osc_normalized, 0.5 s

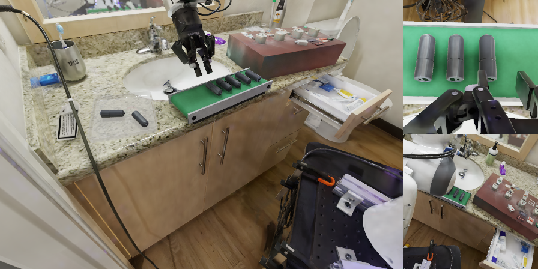R 170 540 90, -31 -58 -75, -89 46 2, 33. Camera -309 314 354, 65 30 -70, 45 -89 4

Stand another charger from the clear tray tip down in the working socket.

[-0.388, 0.189, 0.033, 0.293, -0.130, 0.039, -0.15]
